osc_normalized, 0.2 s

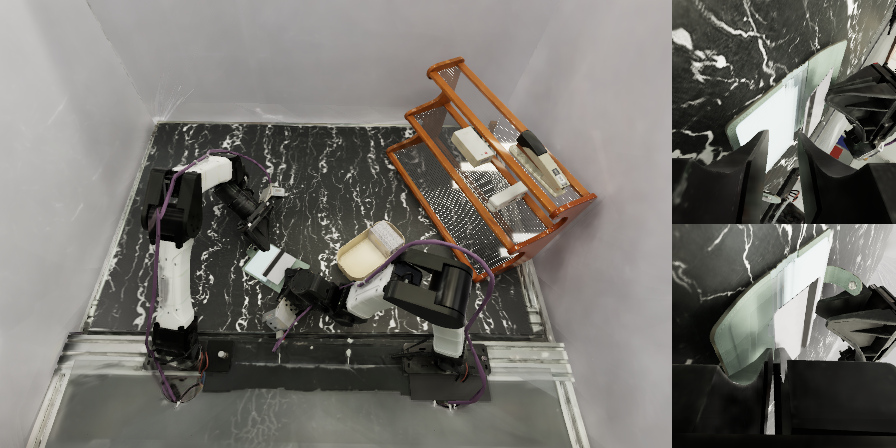R 200 84 28, 42 71 -56, 28 48 83, 2. L 284 149 31, -41 -67 -62, -30 -54 79, 22. Camera -179 -40 931, 51 0 -86, 1 -100 1

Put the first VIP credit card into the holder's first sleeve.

[-0.001, 0.002, 0.027, -0.054, 0.028, 0.011, 1.00, 0.000, 0.004, 0.000, 0.000, 0.000, 0.000, 0.53]
